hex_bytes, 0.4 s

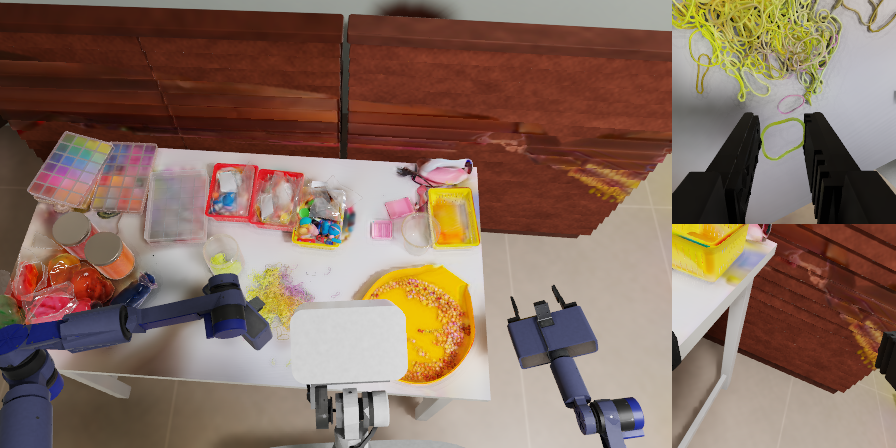R 422 1117 373, -4 38 92, 93 -31 17, 82. L -202 1148 317, -3 100 1, 73 3 -69, 18. Camera 1216, 0 90 44, 100 0 0

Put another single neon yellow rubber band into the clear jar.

800800800800800800000ACA20D53280B7E97F0FFF
